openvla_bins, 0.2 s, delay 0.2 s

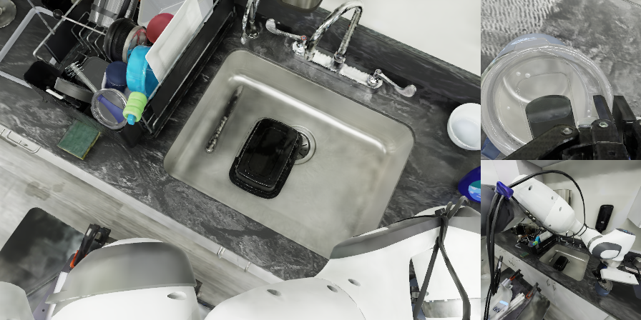R 346 261 755, -6 33 94, -99 -16 0, 8. Camera 943, 0 -30 -95

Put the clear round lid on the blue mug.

128 128 128 128 128 128 1
